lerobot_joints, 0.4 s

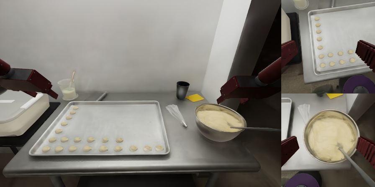R joints 64 52 -36 -89 102 63 45, 655 -386 254, 56 0 -83, 0 -100 0, 92. L joints -54 34 16 -105 -91 73 -42, 665 412 272, 56 -8 -82, -14 -99 0, 92. Base. Head 0 29. Camera 170 1 559, 87 0 -49, 0 -100 0
{"right_j1.pos": 64.3, "right_j2.pos": 51.8, "right_j3.pos": -36.1, "right_j4.pos": -89.4, "right_j5.pos": 101.7, "right_j6.pos": 62.7, "right_j7.pos": 44.8, "right_grip.pos": 100, "left_j1.pos": -54.0, "left_j2.pos": 33.8, "left_j3.pos": 15.7, "left_j4.pos": -105.1, "left_j5.pos": -90.7, "left_j6.pos": 73.2, "left_j7.pos": -41.6, "left_grip.pos": 100, "forward.pos": 0.0, "left.pos": 0.0, "turn_left.pos": 0.0, "pan.pos": 0.0, "tilt.pos": 28.8}

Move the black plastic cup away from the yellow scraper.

{"right_j1.pos": 64.3, "right_j2.pos": 51.8, "right_j3.pos": -36.1, "right_j4.pos": -89.4, "right_j5.pos": 101.7, "right_j6.pos": 62.7, "right_j7.pos": 44.8, "right_grip.pos": 100, "left_j1.pos": -54.0, "left_j2.pos": 33.8, "left_j3.pos": 15.7, "left_j4.pos": -105.1, "left_j5.pos": -90.7, "left_j6.pos": 73.2, "left_j7.pos": -41.6, "left_grip.pos": 100, "forward.pos": 20.1, "left.pos": -2.5, "turn_left.pos": 0.0, "pan.pos": 0.0, "tilt.pos": 28.7}
